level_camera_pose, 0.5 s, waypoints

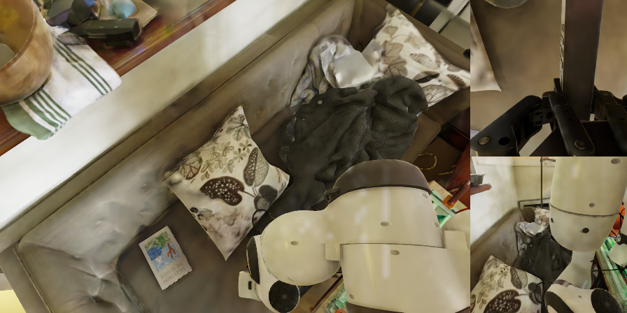R 86 995 -25, -6 99 9, 69 11 -71, 27. Camera 1122, 0 92 39, 100 0 0
R521749244494599509569511429027

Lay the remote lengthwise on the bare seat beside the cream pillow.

R521769242494600507569509428000
